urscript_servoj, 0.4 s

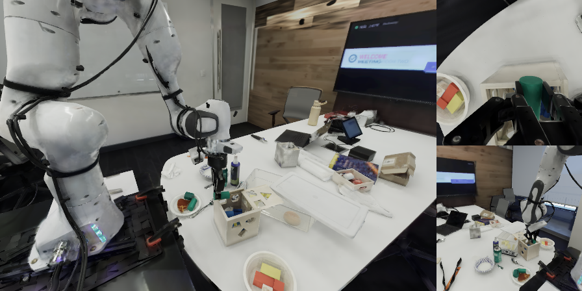R joints 42 19 -43 -150 -2 154 19, 388 -67 187, -16 -22 -96, 30 92 -26, 27. Camera 126 -511 649, 46 77 -44, 86 -52 0
servoj([0.7415, 0.3254, -0.7566, -2.6173, -0.0279, 2.6946, 0.3286])
rq_move(175)

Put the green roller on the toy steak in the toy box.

servoj([0.6808, 0.4098, -0.7537, -2.5442, -0.0660, 2.7092, 0.2211])
rq_move(255)
